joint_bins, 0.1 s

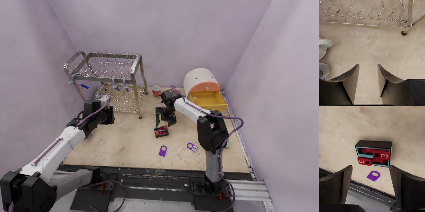R joints 31 116 94 -52 -12 25, 334 -45 85, 11 32 -94, 16 -94 -30, 78. L joints -7 64 48 -25 -5 -4, 318 277 167, 75 -1 -66, -1 -100 0, 38. Camera -91 -47 801, 63 4 -78, 4 -100 -1

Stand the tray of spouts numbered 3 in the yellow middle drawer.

127 128 126 130 123 114 224 128 128 128 128 128 128 108
